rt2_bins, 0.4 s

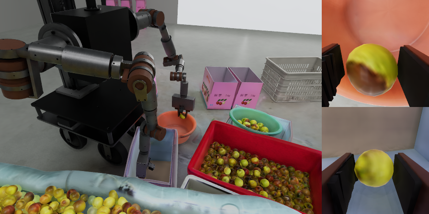R 405 -216 138, -3 -14 -99, 35 -93 12, 33. L 415 318 145, 3 -3 -100, -100 -4 -3, 43. Base. Camera 742 -725 952, -35 75 -56, 90 43 0

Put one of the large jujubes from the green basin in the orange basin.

0 125 129 111 129 128 128 159 115 129 114 133 132 125 123 128 128 128
